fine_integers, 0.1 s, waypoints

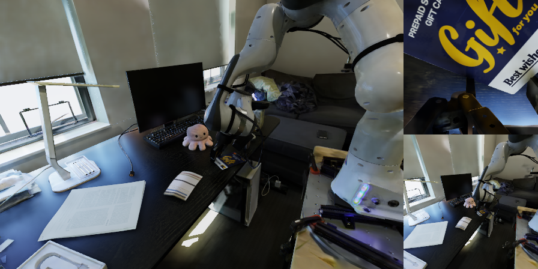R 519 -43 11, 35 0 -94, 2 100 1, 54. Camera 152 619 502, 50 -75 -43, -84 -53 -5
51894,-4281,1133,332,27879,84,5396

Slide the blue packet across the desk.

51817,-4272,1122,316,27882,92,5498
